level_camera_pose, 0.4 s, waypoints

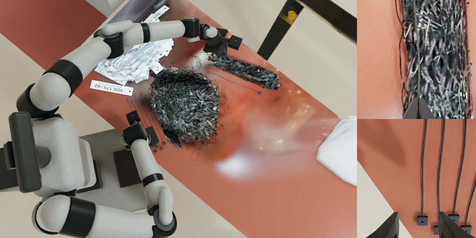R -120 1325 145, 0 100 -1, 91 0 42, 29. L 187 1317 499, 50 84 -24, -42 -1 -91, 1. Camera 1368, 0 98 18, 100 0 0
R470831286500600499591500542029 L547829375550584476458499409001

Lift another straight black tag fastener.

R471834287500600500591500542014 L546831375549584475455499411000
